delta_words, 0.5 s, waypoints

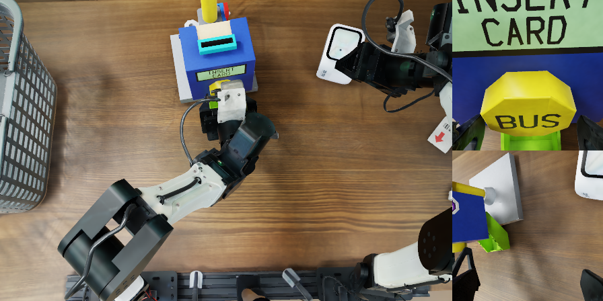R 253 677 368, -51 75 42, 82 57 -1, 80. L -6 761 351, -15 36 92, 99 2 15, 68. Camera 903, 0 96 29, 100 0 0

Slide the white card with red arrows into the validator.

R right 74 down 39 near 28 tipaway 2 cw 13 tipright 12 open 1 L right 5 up 19 near 25 tipaway 1 ccw 1 tipright 1 open 1
